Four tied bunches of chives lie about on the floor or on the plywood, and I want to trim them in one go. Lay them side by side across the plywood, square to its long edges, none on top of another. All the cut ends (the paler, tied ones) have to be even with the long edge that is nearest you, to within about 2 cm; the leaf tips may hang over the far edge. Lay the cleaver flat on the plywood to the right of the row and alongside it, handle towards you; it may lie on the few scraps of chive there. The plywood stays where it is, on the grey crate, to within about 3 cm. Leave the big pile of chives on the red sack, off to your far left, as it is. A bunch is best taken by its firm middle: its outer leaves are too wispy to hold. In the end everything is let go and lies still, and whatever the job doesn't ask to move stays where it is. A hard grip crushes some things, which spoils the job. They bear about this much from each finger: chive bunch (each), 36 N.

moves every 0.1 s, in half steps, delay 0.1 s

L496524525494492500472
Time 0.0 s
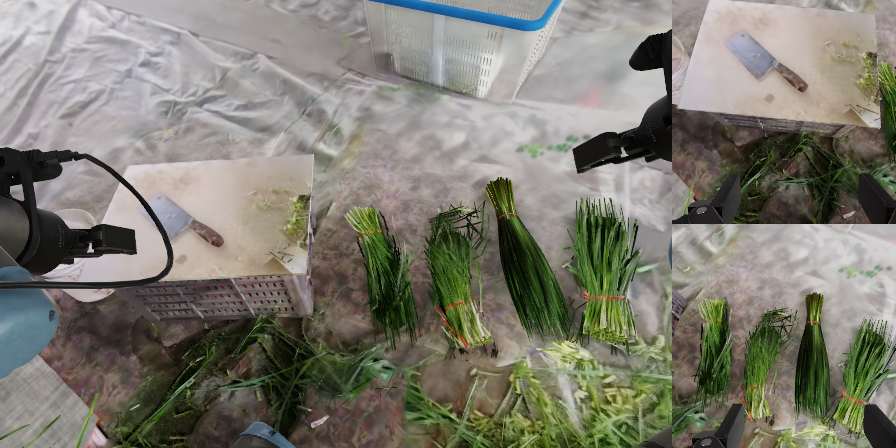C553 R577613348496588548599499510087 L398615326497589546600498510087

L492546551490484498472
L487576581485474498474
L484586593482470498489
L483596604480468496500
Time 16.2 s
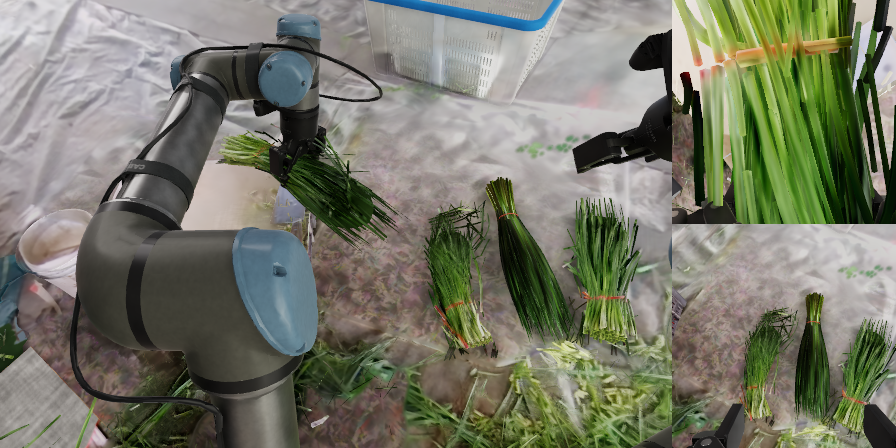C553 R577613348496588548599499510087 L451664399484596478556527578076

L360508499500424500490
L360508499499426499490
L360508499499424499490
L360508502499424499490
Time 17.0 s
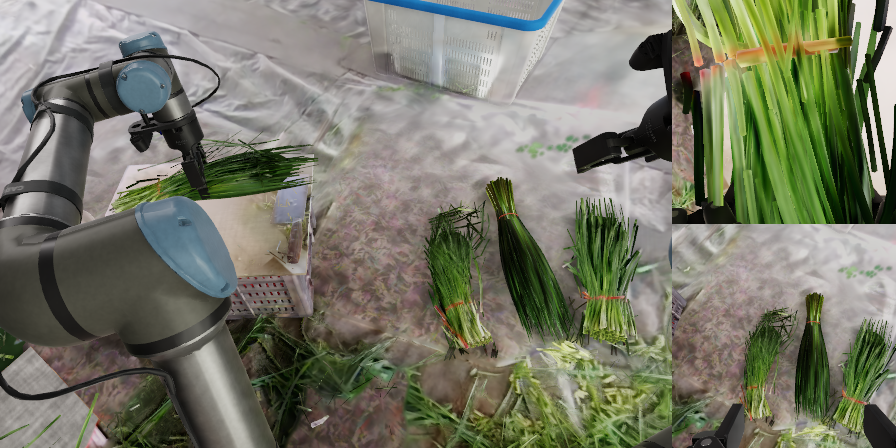C553 R577613348496588548599499510087 L403665399507596474474527593076

L359518511500424500490
L358522512500424500490
L360522515500424500490
L359526516500424497490
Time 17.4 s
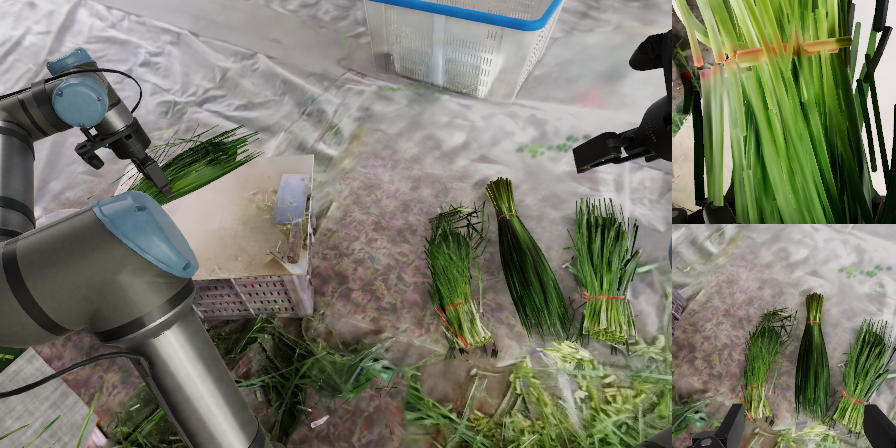C553 R577613348496588548599499510087 L375668401519596482429526566076

L360526518500426500490
L364526519500428500490
L372524518500430500490
L397522514500444497490
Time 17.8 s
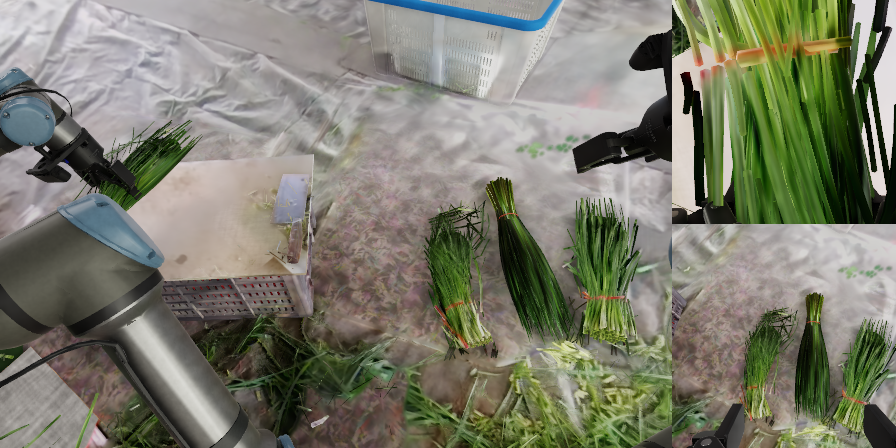C553 R577613348496588548599499510087 L350672404525596492407526527076

L420518510500458500490
L460512506500480500490
L483508505500490500490
L500506503
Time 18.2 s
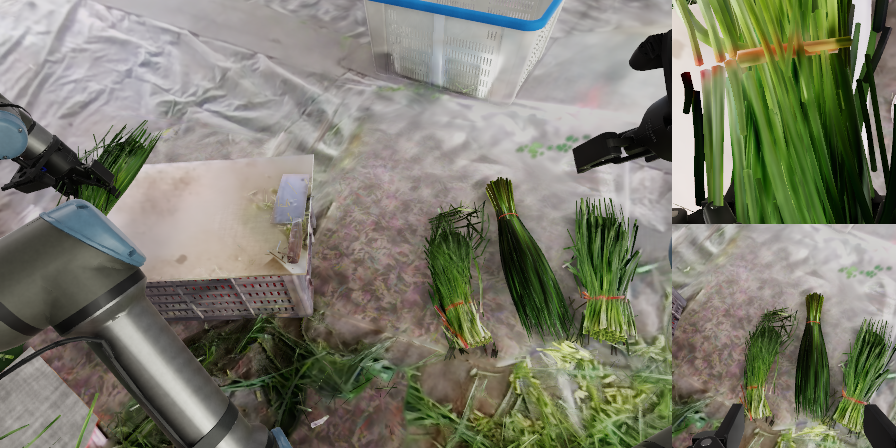C553 R577613348496588548599499510087 L337674405526596499404526504076

L499506501
L500506500
L500506500
L500504500
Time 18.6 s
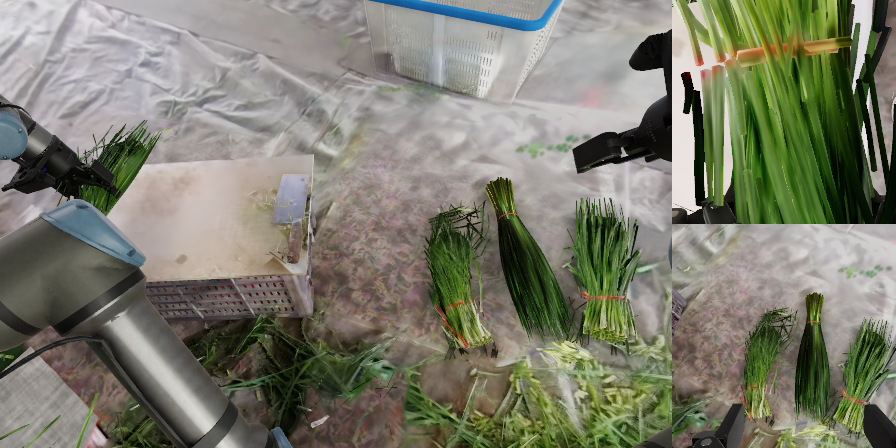C553 R577613348496588548599499510087 L337674406527596499404527504076

hold
hold
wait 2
L500524500
L500546500
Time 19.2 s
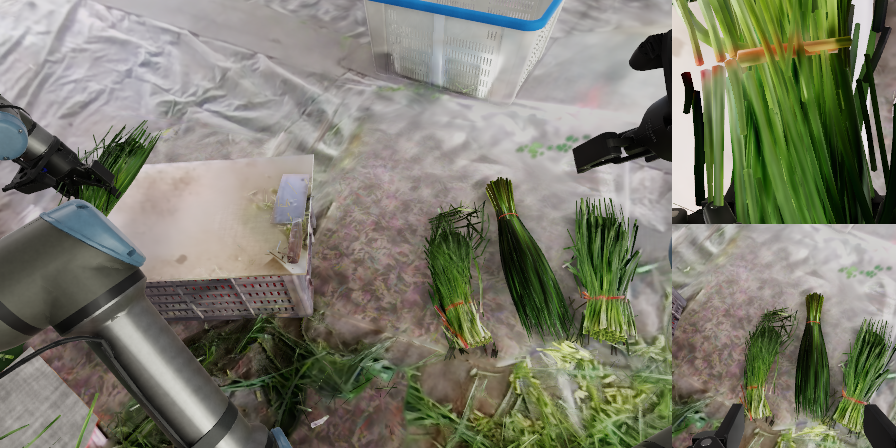C553 R577613348496588548599499510087 L337675406527596499404527503076

L500554500
L500546500
L500538500
L500538500
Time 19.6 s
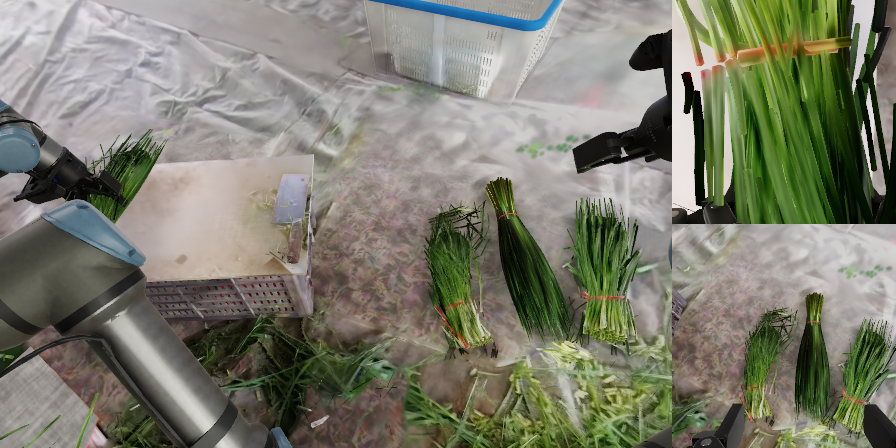C553 R577613348496588548599499510087 L337684406527596499404527503076

L500524500
L500512500
hold
hold
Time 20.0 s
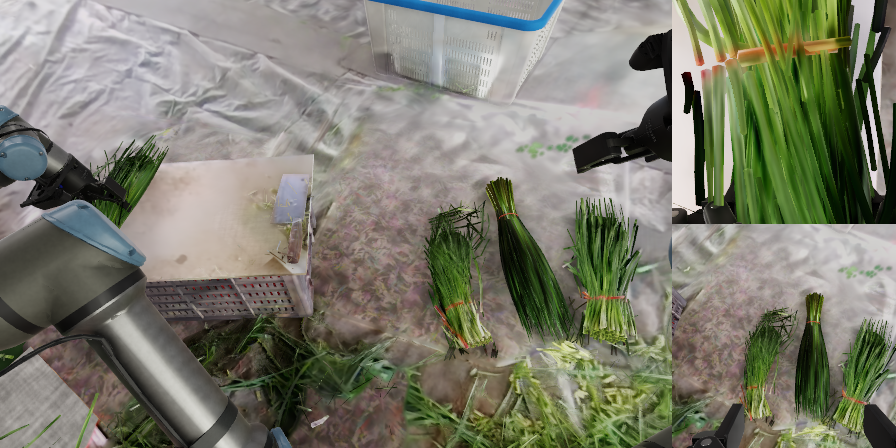C553 R577613348496588548599499510087 L337688406527596499404527503076

L500498500500500500514
L500498500500500500511
L500498500500500500511
L500498500500500500507
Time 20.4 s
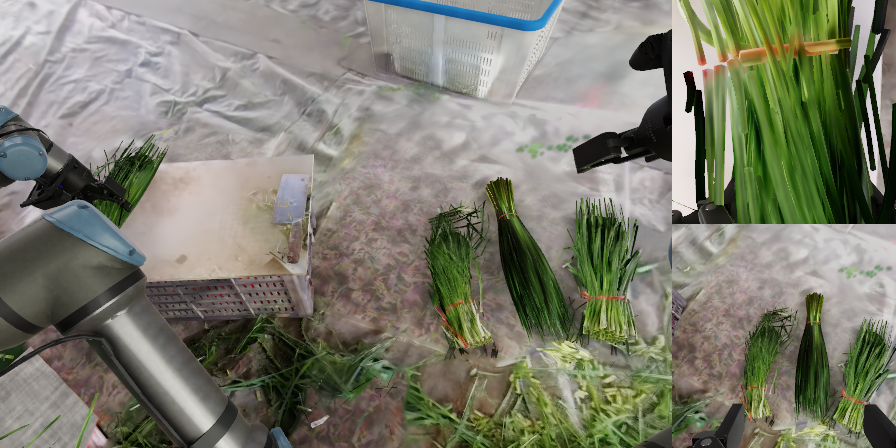C553 R577613348496588548599499510087 L337688406527596499404527503084

hold
hold
L493472501
L484444501
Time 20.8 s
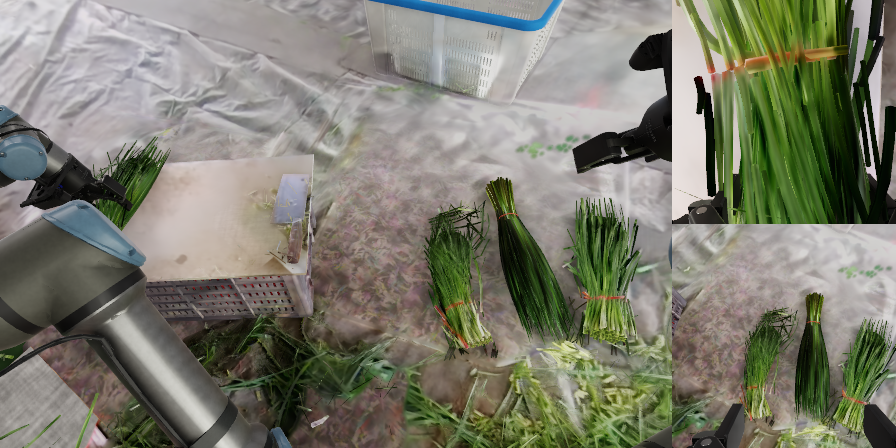C553 R577613348496588548599499510087 L337687406527596499404527503087

L477402502499510501500
L477384499497518503500
L526396496497532505500
L580426493498538507500
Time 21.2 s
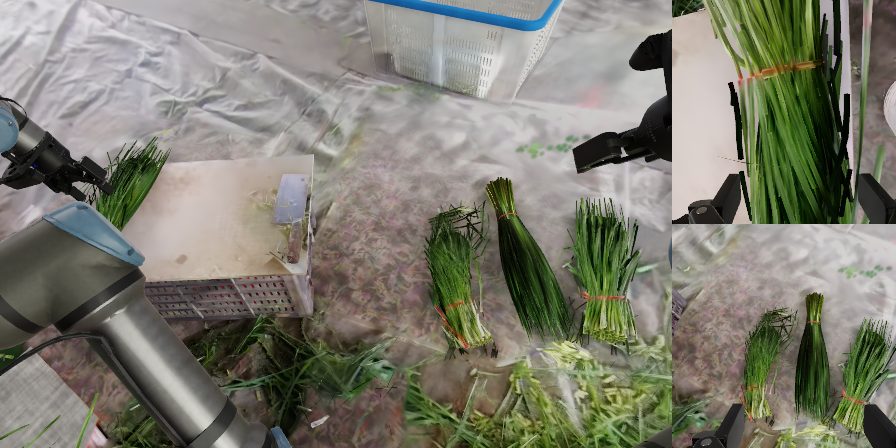C553 R577613348496588548599499510087 L333670406526597496404526510087

L628470490497544508500
L635490489497544508500
L641508489497544508500
L641508489498544507500
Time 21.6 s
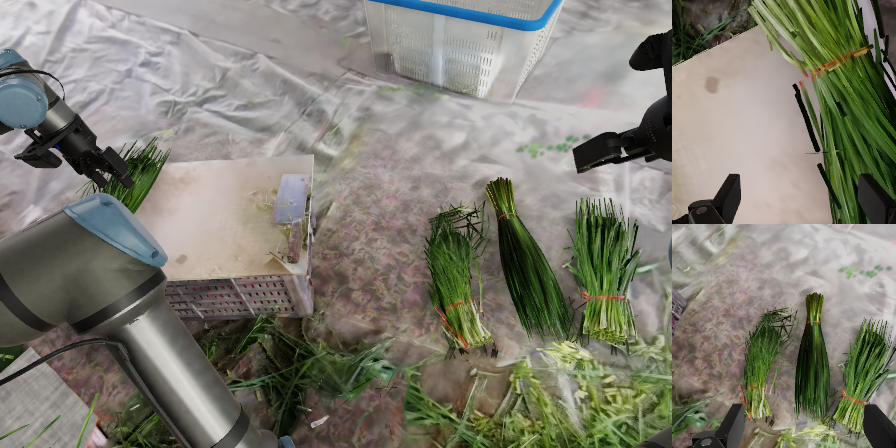C553 R577613348496588548599499510087 L354664404519597488409522535087

L641508489500544508500
L641508489500544508500
L641508489501544510500
L642508491501544510500
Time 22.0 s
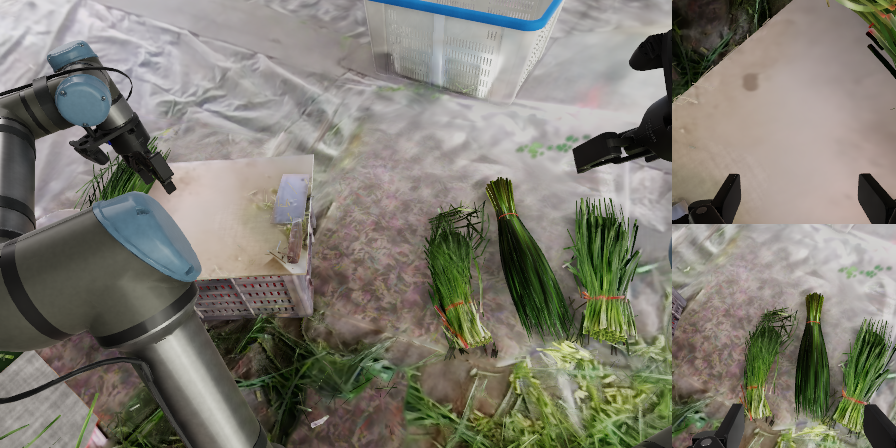C553 R577613348496588548599499510087 L379666402510598483421518558087

L641510489501544510500
L641508489501544507500
L641508489501544507500
L641508489504544507500
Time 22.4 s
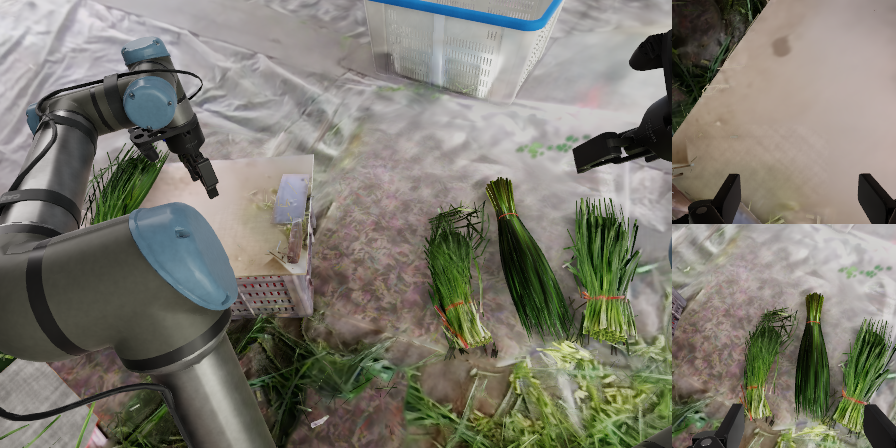C553 R577613348496588548599499510087 L402667400501598482437514576087

L641510489505544509500
L641510489505544509500
L642510491504544507500
L639512491504544507500
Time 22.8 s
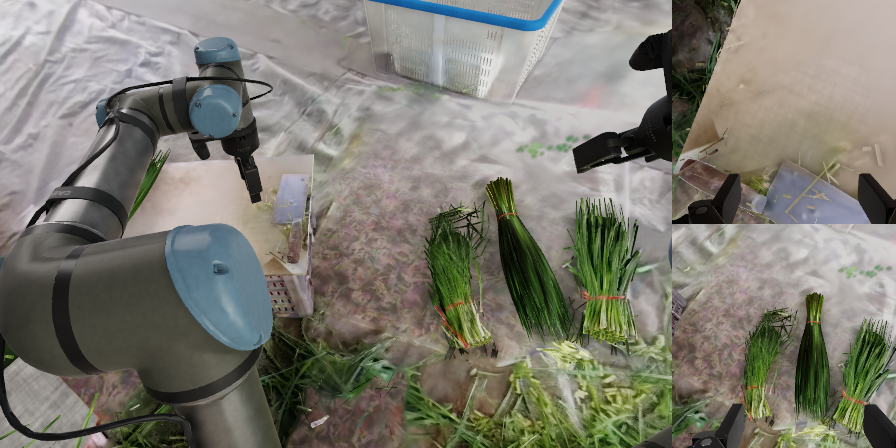C553 R577613348496588548599499510087 L431669398491599486463509592087

L639516491505546506500
L639520491507546507500
L641526492505544506500
L639530493505544506500
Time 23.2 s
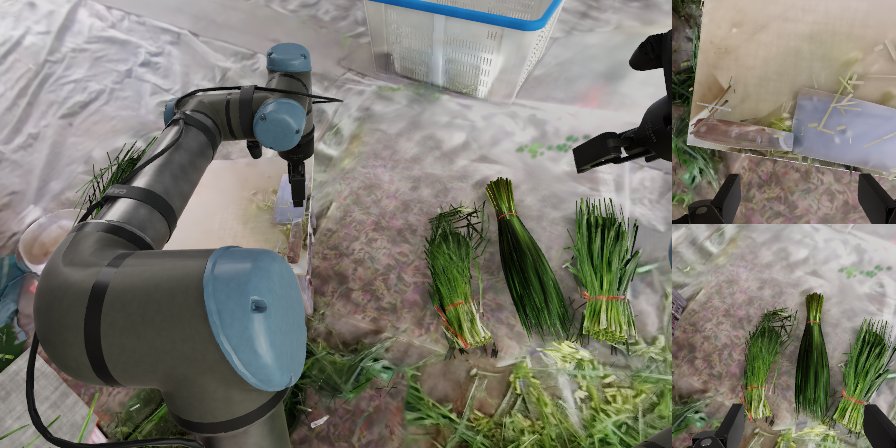C553 R577613348496588548599499510087 L456672397484598493490505599087

L638538495505544506500
L638540495507546505500
L635548495507544505500
L635552495508544503500
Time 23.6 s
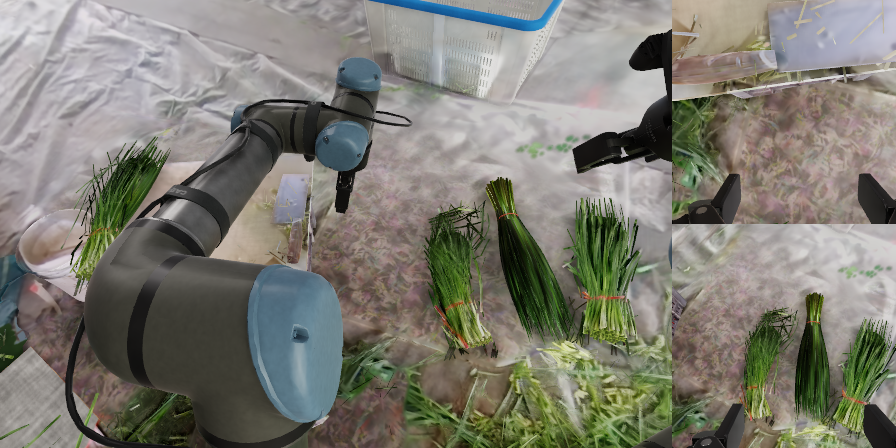C553 R577613348496588548599499510087 L481678396480598503518501598087

L633556496508544503500
L631558496507546502500
L628564498507546502500
L628564498507546502500
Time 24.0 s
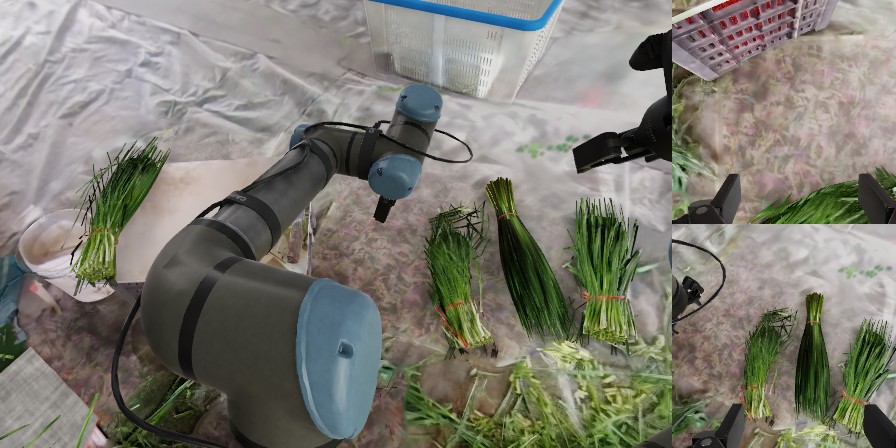C553 R577613348496588548599499510087 L505688396481597513545497589087

L626570500508544503500
L626572500508544500500
L625574501508544500500
L625572501507546499500
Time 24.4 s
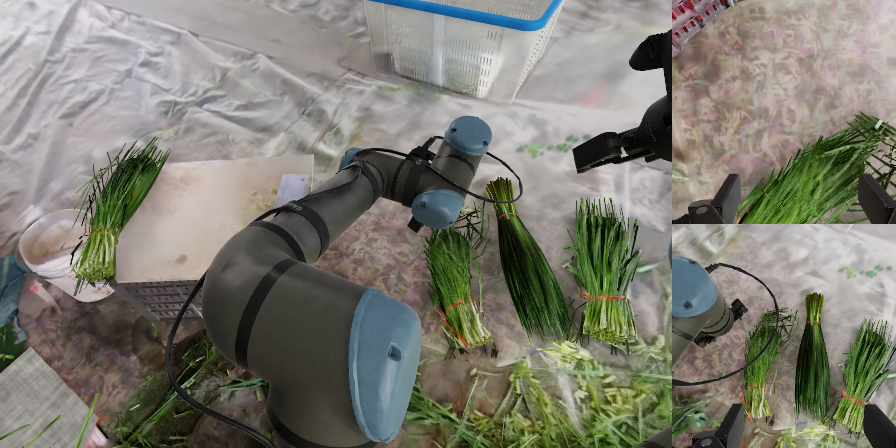C553 R577613348496588548599499510087 L527701396485596523568493573087

L626574500507546499500
L623574500509546498500
L625576498509546498500
L625574498509546498500
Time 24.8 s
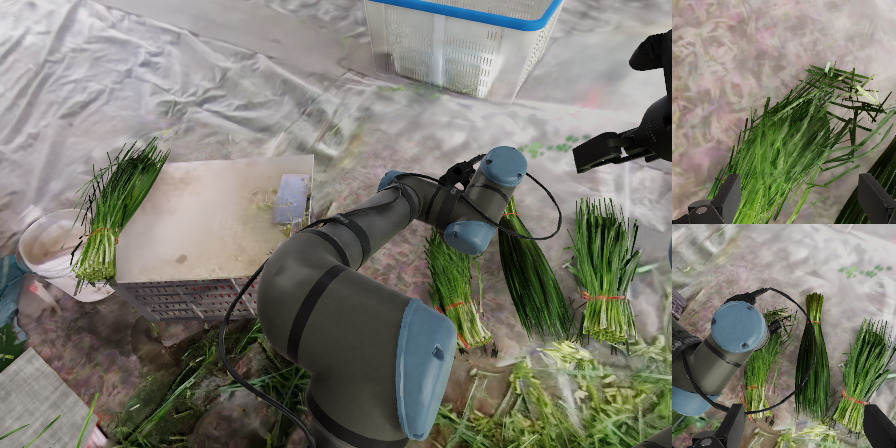C553 R577613348496588548599499510087 L550714396494595531586489550087

L626576500507546496500
L625574498507544496500
L625576498506546495500
L626574497506546495500
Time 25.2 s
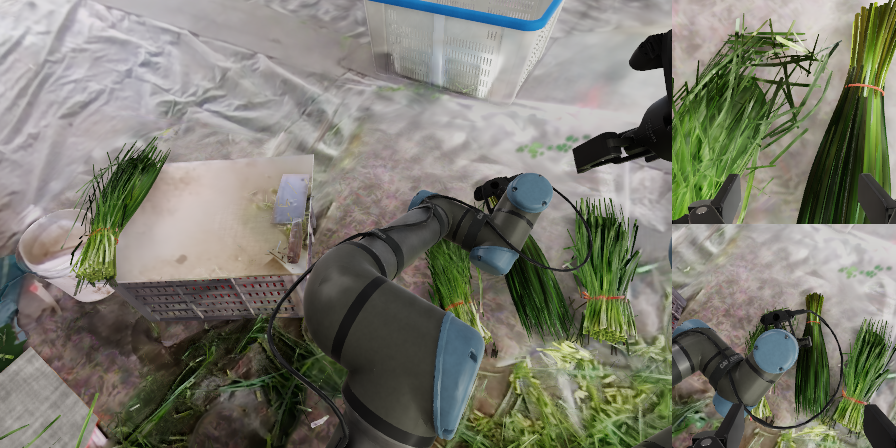C553 R577613348496588548599499510087 L569725397505594535595485527087

L608566497504540496500
L592554498504532496500
L550532498501518499500
L523514498501508499500
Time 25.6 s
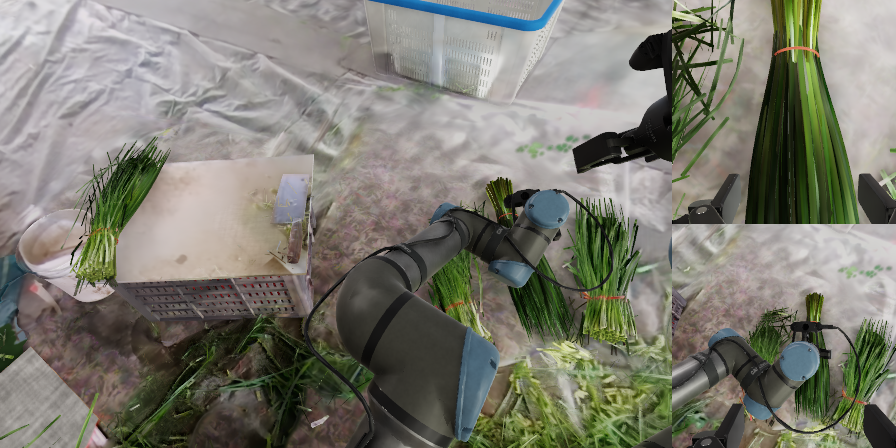C553 R577613348496588548599499510087 L591737397517592535598482500087

L502504496
L500504497
hold
hold
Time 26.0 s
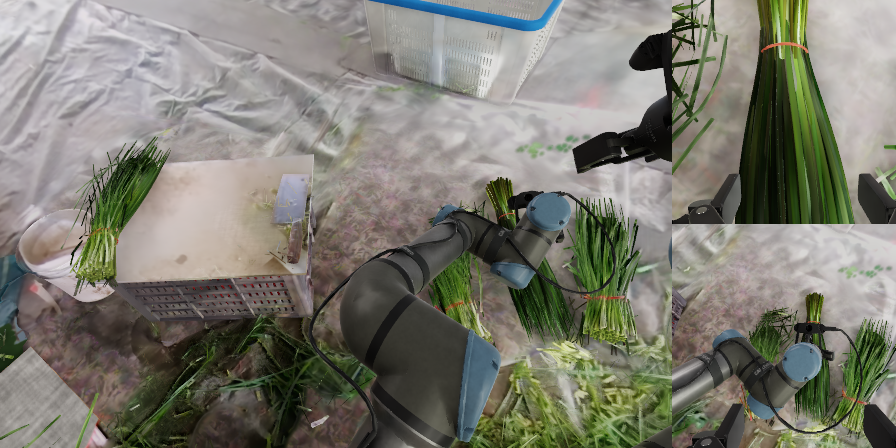C553 R577613348496588548599499510087 L592739397518592535598482498087

hold
L501512501489500502500
L500522506477500502500
L501538510472498501500
L498548510472498501500
L504558507483498502500
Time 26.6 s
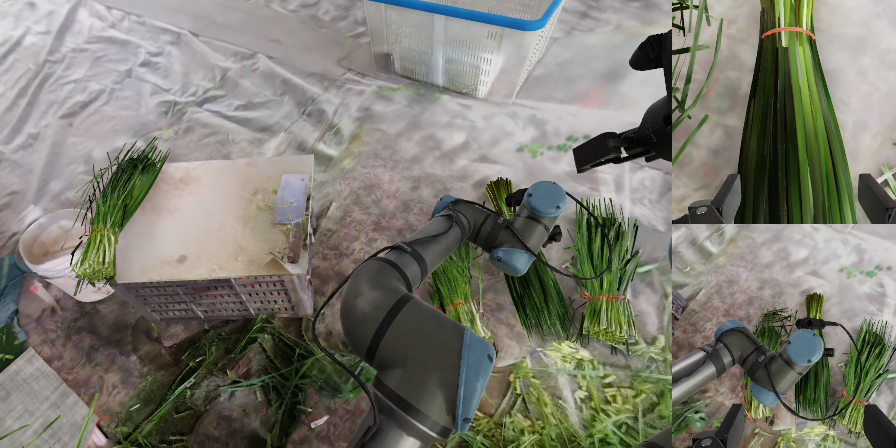C553 R577613348496588548599499510087 L592743397517596524598483501087

L507560507492500500500
L508556503
L510546502
L507538502
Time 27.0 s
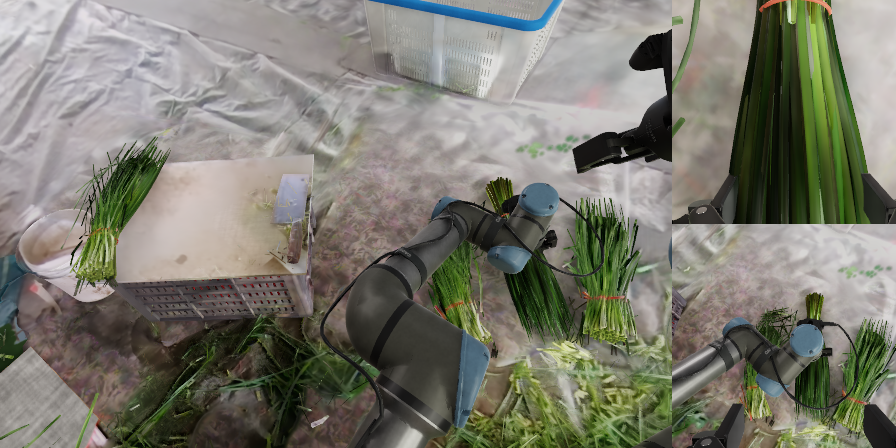C553 R577613348496588548599499510087 L594753398517597518598483502087

L507536502
L504522502
L501510499
hold
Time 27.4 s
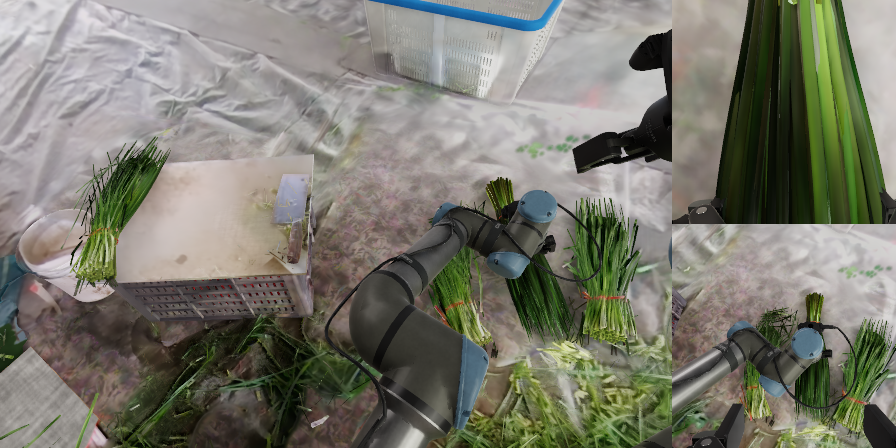C553 R577613348496588548599499510087 L594758399517597518598483502087

hold
hold
hold
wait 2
L503494500500500500460
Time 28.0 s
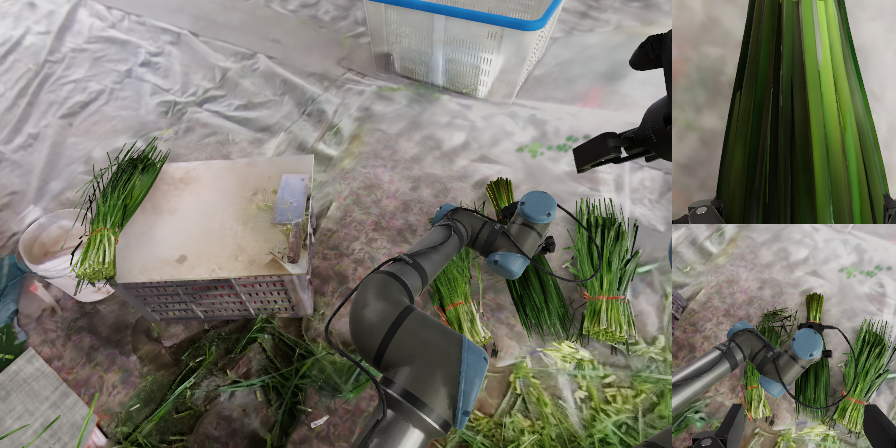C553 R577613348496588548599499510087 L594759399517597518598483502087

L501490501500500500460
L500492500500500500460
L499496501500500500460
L499498501500500500460
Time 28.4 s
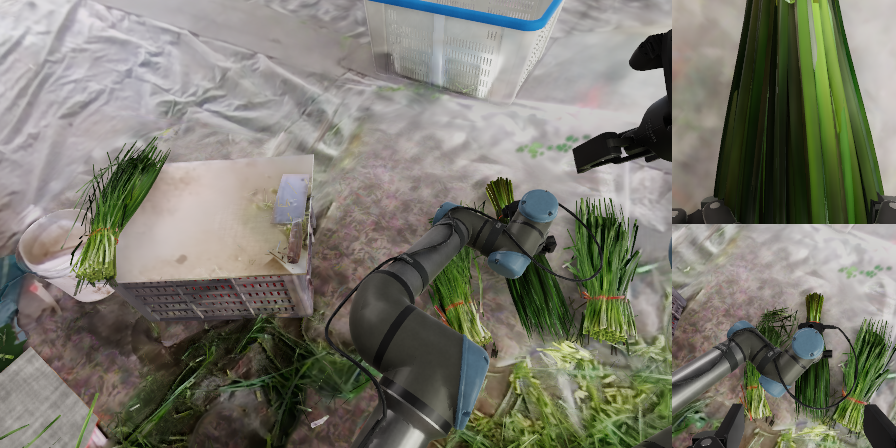C553 R577613348496588548599499510087 L595758398517597518598483502077

L499498501500500500460
hold
hold
hold
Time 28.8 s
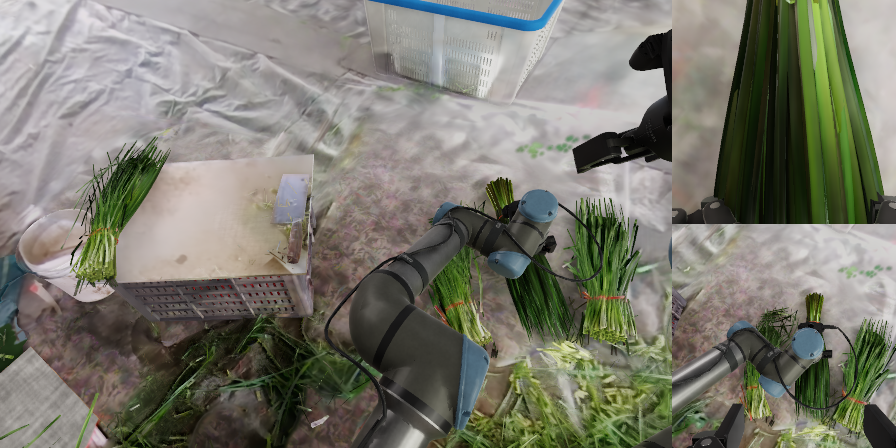C553 R577613348496588548599499510087 L595757398517597518598483502077

hold
L494470503
L489440502
L479394500
L476372497
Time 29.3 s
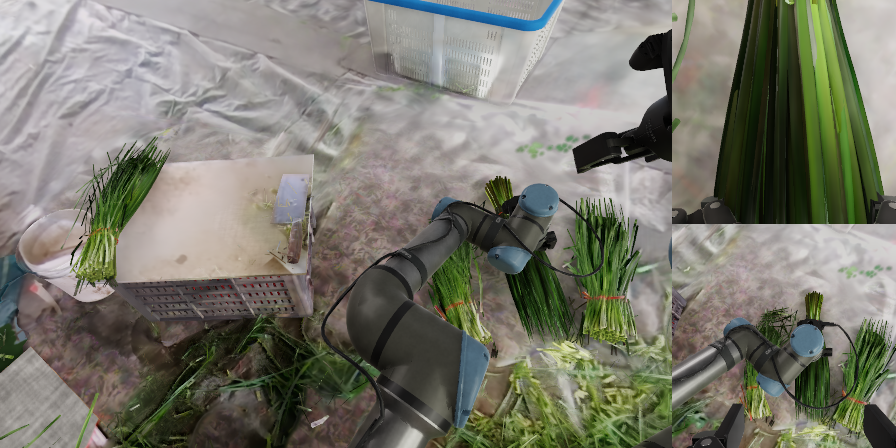C553 R577613348496588548599499510087 L593751399517597518598483502077

L463358498
L453360499
L431372500500482500490
L418380501500466500490
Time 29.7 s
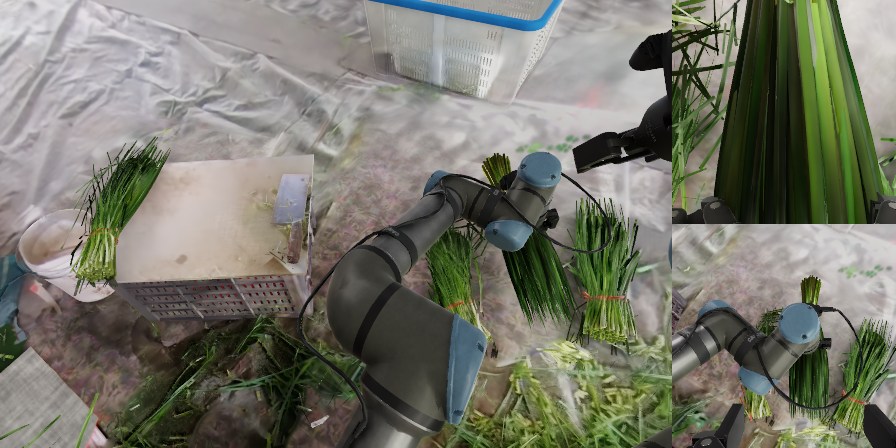C553 R577613348496588548599499510087 L586726398517597518598483503077

L398398503500450500490
L389404505501448501490
L379414506501446501490
L379414506500446500490
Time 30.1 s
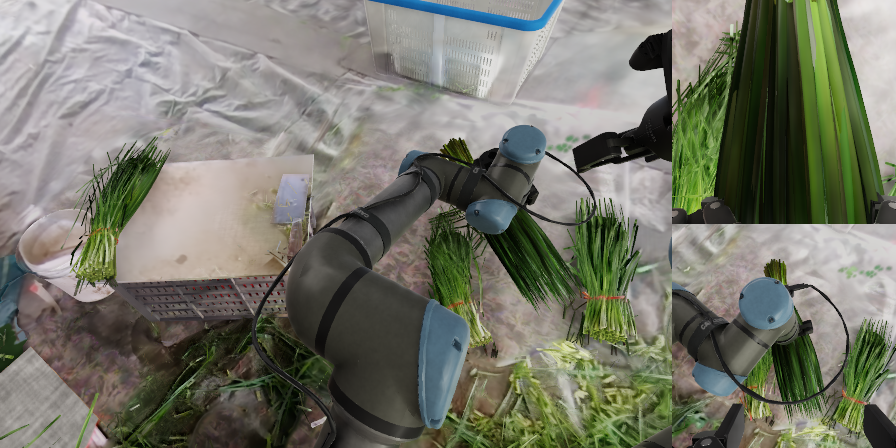C553 R577613348496588548599499510087 L568707399510597522594483531077

L377416503500446500490
L377416503500444500490
L377416503501444501490
L377418503500444500490
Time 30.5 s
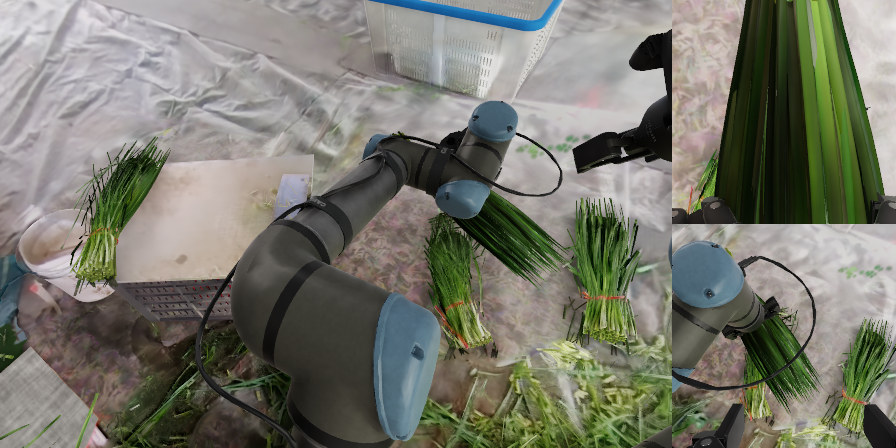C553 R577613348496588548599499510087 L546692399502597524578483561077

L377418503500446500490
L375420504500446500490
L372424504500446500490
L371430506500444500490
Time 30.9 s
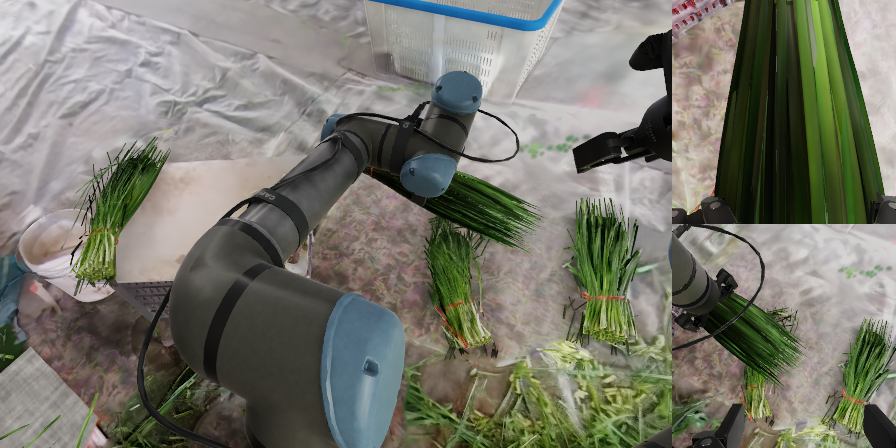C553 R577613348496588548599499510087 L523677400493597524552483584077

L365438508500444500490
L362444511501446501490
L359454514501446501490
L359462514500446500490
